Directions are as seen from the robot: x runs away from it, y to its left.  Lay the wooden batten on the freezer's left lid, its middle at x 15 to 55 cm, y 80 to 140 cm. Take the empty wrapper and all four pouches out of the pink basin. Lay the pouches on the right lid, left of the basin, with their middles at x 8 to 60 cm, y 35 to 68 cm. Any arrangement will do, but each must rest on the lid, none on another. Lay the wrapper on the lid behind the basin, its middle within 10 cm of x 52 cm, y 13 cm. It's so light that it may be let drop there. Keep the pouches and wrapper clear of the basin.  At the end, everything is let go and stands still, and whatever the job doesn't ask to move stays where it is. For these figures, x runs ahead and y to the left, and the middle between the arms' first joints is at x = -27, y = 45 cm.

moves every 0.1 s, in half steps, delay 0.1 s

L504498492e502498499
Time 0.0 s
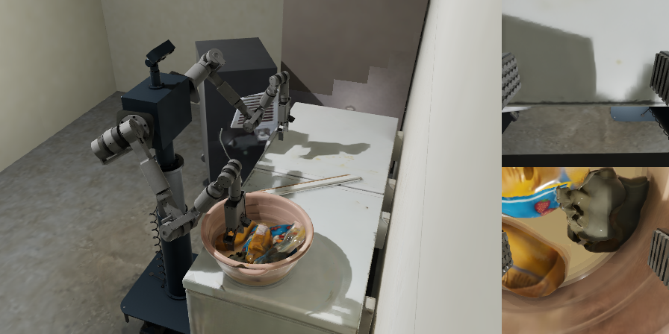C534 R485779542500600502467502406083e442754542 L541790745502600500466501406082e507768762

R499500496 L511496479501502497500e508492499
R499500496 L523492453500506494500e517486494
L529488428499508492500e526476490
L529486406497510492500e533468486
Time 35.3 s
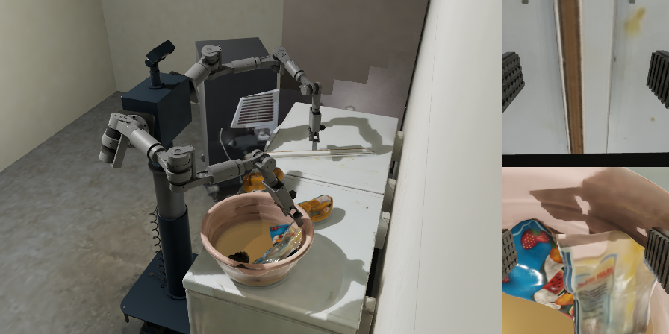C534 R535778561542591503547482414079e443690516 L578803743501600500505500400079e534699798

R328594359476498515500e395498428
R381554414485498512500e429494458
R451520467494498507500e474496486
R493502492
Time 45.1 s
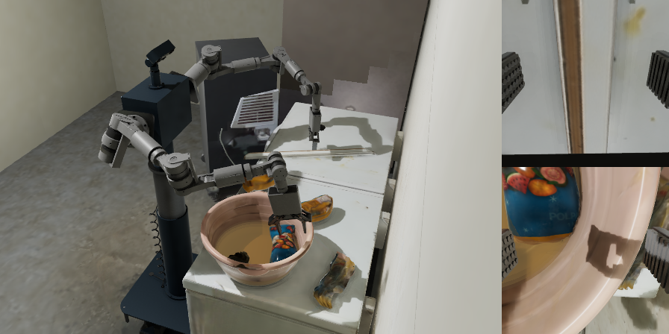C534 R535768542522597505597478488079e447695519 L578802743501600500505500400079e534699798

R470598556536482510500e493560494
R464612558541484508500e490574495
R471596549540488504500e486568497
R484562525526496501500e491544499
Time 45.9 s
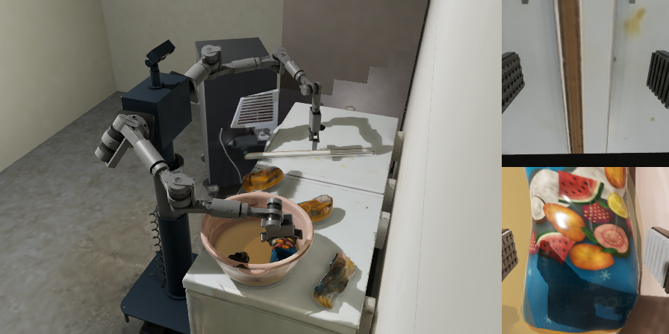C534 R528792556514590540599486496079e445711518 L578802743501600500505500400079e534699798

hold
R502512506500500504500
R502522512497500510500
R502514510498500507500
R504514511
R504522511
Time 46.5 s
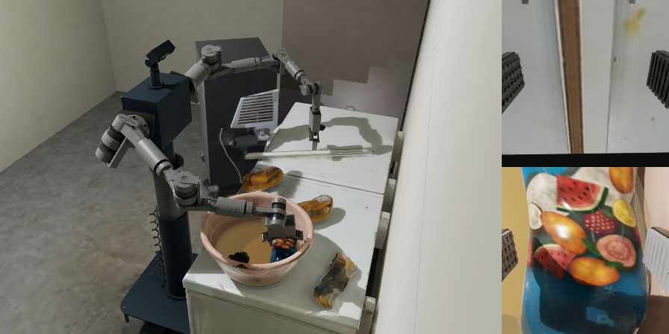C534 R529796558511591540599490496079e448712522 L578802743501600500505500400079e534699798

R502522512
R501518508
R500516506
R501516508
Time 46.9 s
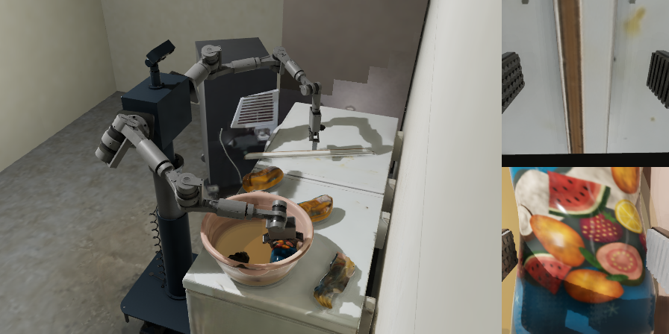C534 R529799560510591540599490496079e449714524 L578802743501600500505500400079e534699798

R500516506
R500514506
R502512506
R502510506
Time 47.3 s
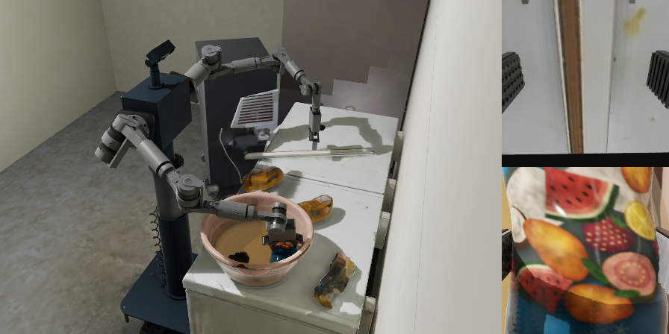C534 R529803561510591540599491496079e449715525 L578802743501600500505500400079e534699798

R501504504500500500460
R500500500500500500460
R500500500500500500460
R503502501500500500460
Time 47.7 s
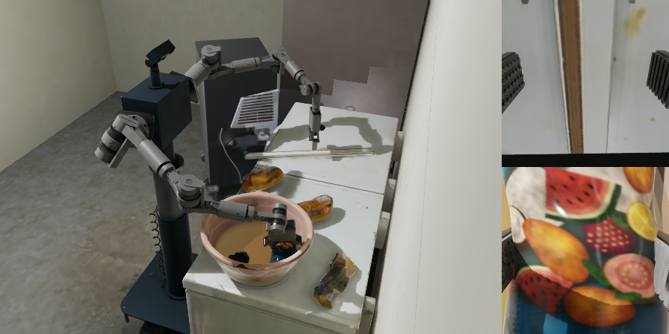C534 R529803561510591540600491496070e449716525 L578802743501600500505500400079e534699798

R503502501500500500460
R501500502500500500460
R501488502
R501476502
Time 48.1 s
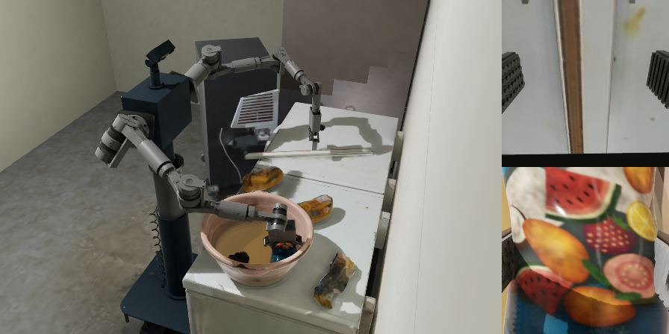C534 R529803561510591539600491496070e450715525 L578802743501600500505500400079e534699798

R499474498
R502470499
R503482501
R503494501
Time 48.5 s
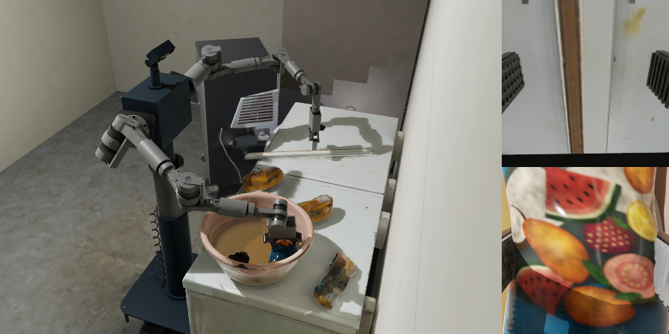C534 R529799561509592539600492496070e449713524 L578802743501600500505500400079e534699798

hold
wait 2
R501440504500502500490e498466490
R488314509502506506490e493394475
R464234511503508508490e481346471
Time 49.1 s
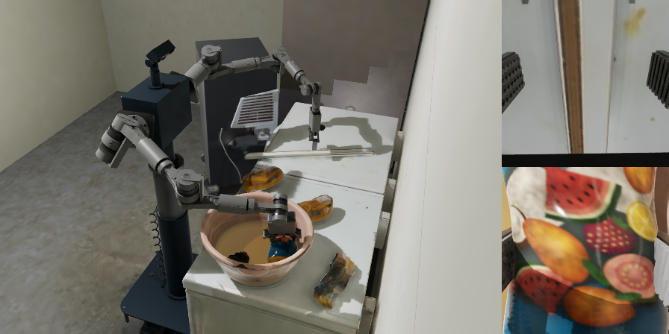C534 R527782562506592540600496494069e448705522 L578802743501600500505500400079e534699798

R459288504500506504490e475376477
R480408499e486444492
R499484496
hold
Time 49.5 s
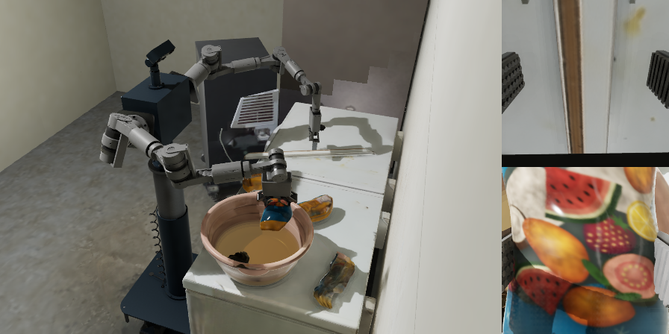C534 R522754563506592539600497491069e446687519 L578802743501600500505500400079e534699798

hold
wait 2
R513502519500502500490e510500511
R549504569501510497490e536498540
R588504629502518495490e562494575
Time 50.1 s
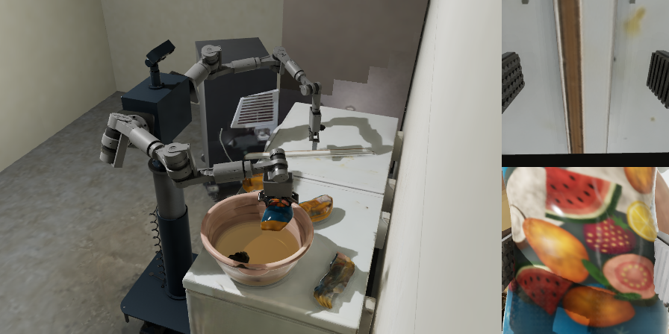C534 R525755566508592539599497488069e448687522 L578802743501600500505500400079e534699798

R608500682501518491490e579488611
R609494714502520489490e580482637
R595486723501520487490e569474647
R572482708501516487490e551472643
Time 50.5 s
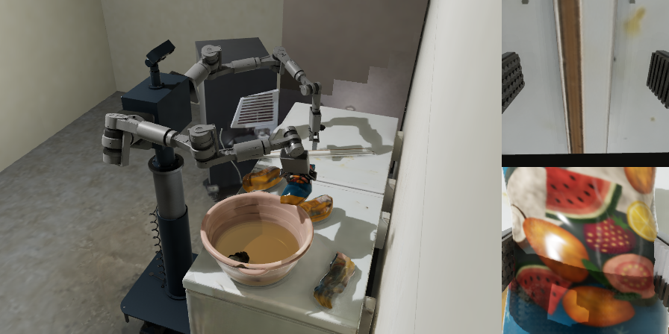C534 R550754611523590537594489469069e464683547 L578802743501600500505500400079e534699798

R547480668501512487490e531476619
R525486602499508492490e514484574
R508494540e505494532
R502498506
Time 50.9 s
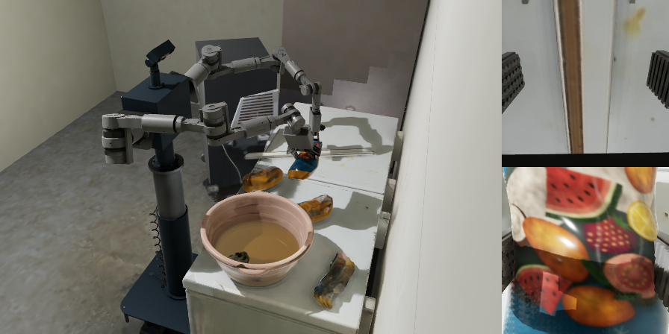C534 R556751635530588537592483464069e469680566 L578802743501600500505500400079e534699798

hold
hold
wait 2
R502566527e510534522
R493706590500502506490e522608571
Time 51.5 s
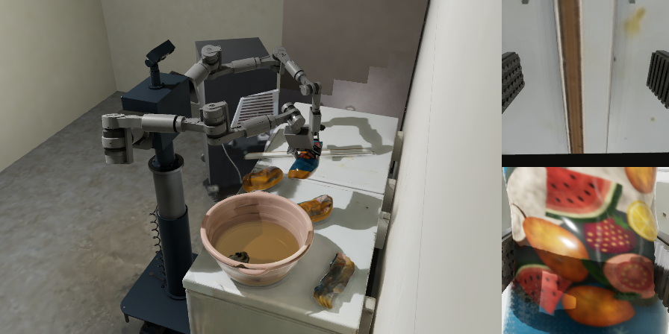C534 R558753636532588536591482463069e470683569 L578802743501600500505500400079e534699798

R459796637502502510490e517660611
R455684591500498506490e503600567
R459602558500496504490e496558542
R488552532e496532525
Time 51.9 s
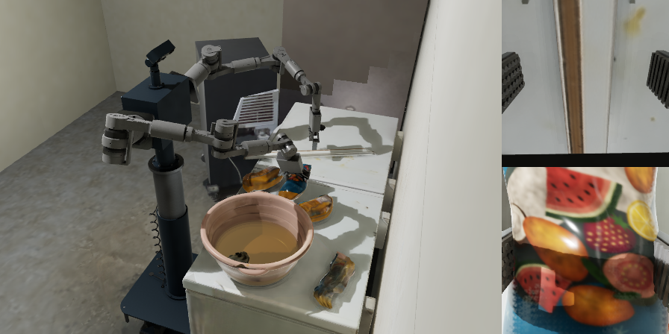C534 R552795656529589537591486462069e472703582 L578802743501600500505500400079e534699798

R490522508
R500500504
hold
hold
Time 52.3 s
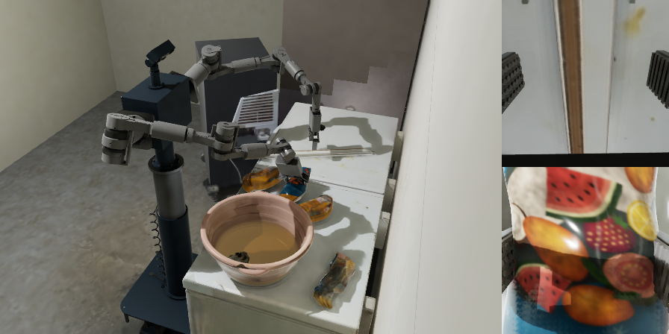C534 R550800658528589536592487462069e472707585 L578802743501600500505500400079e534699798

hold
hold
R500508500
R500516500
R500520500
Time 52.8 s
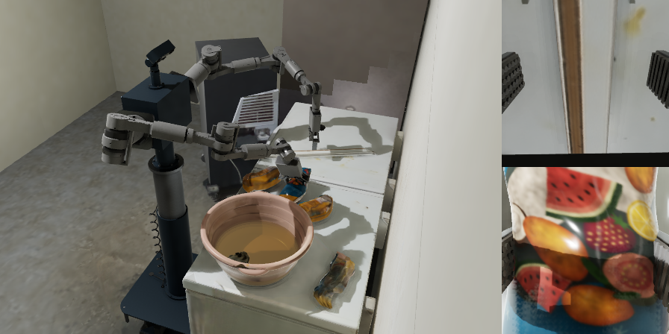C534 R550802658528589536592487462069e472707585 L578802743501600500505500400079e534699798

R500518500
R500516500
R501514502
R498510501
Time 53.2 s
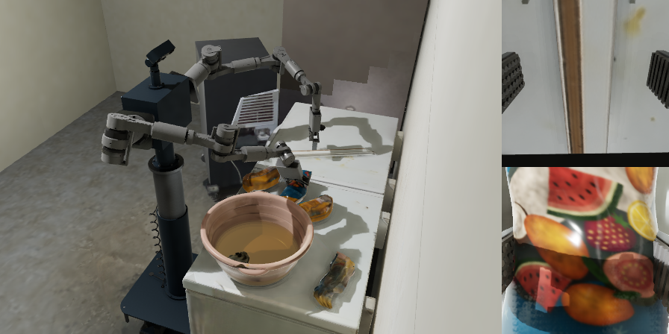C534 R551804658529589537592486463068e471709586 L578802743501600500505500400079e534699798

R498504501502500499514
R497502499502502499513
R499502498501502502513
R499502498498500501507
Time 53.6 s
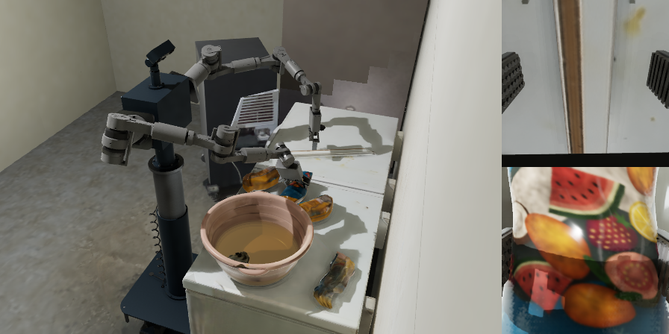C534 R551805658529588538591486462078e471710585 L578802743501600500505500400079e534699798

hold
hold
hold
R496490495
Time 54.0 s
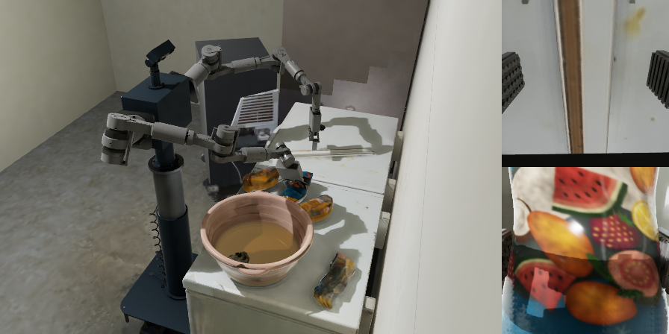C534 R551805658529588537591486461079e471710585 L578802743501600500505500400079e534699798

R492480490
R493476488
R493474488
R497486492
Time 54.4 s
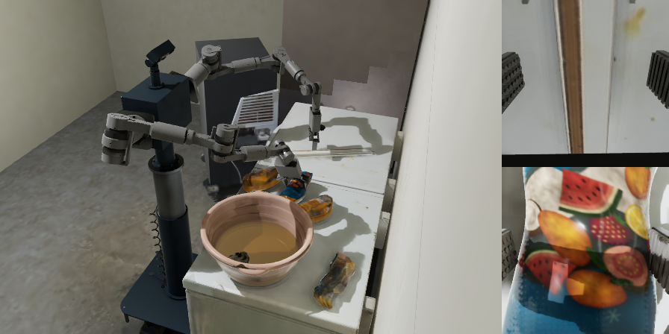C534 R550801657529588537591486462079e472707582 L578802743501600500505500400079e534699798

R501496497
hold
hold
R499496492498496501500e500498494
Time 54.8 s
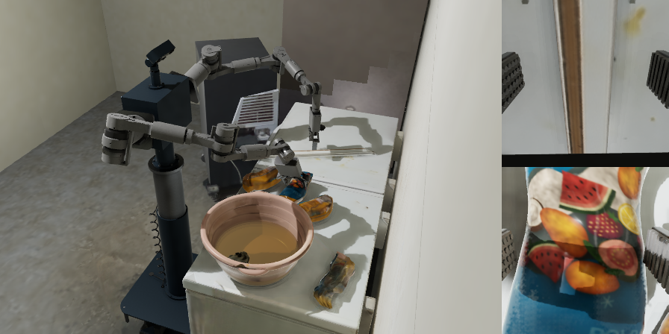C534 R550799656529588537591486462079e472705580 L578802743501600500505500400079e534699798

R495480470496488500500e501488478
R493458445491480499500e499470458
R489438419484470497500e498458443
R482422406483464495500e493448430
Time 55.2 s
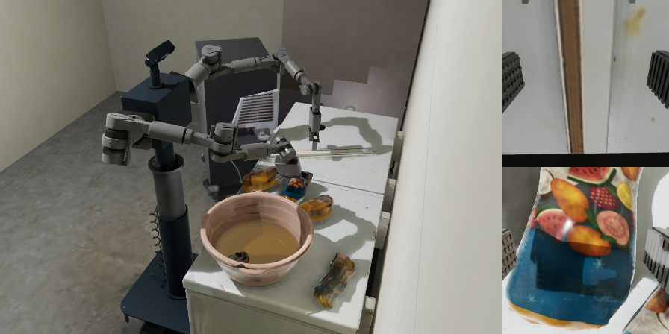C534 R546792646523591535596484479079e471700572 L578802743501600500505500400079e534699798

R476410396483460495500e486442422
R469402388481456494500e481438420
R464400392483458494500e475440422
R461406399485462495500e472444429
